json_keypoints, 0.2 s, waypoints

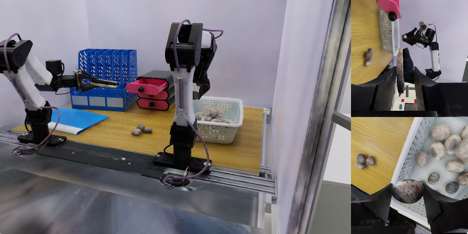R 301 -260 172, 35 39 -85, 46 -86 -21, 57. L 248 186 207, 57 -82 -3, 3 -1 100, 33. Camera -763 -522 493, 89 28 -36, 31 -95 0
{"right": {"points": [258.4, -306.5, 274.1, 283.2, -226.3, 180.2, 318.3, -292.7, 164.2]}, "left": {"points": [179.3, 284.3, 209.8, 248.3, 185.3, 233.2, 246.9, 186.0, 180.2]}}

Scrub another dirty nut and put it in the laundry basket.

{"right": {"points": [286.4, -325.1, 240.5, 330.8, -291.5, 132.7, 340.4, -326.3, 131.8]}, "left": {"points": [179.3, 284.3, 209.8, 247.8, 185.5, 216.7, 247.3, 185.8, 196.7]}}
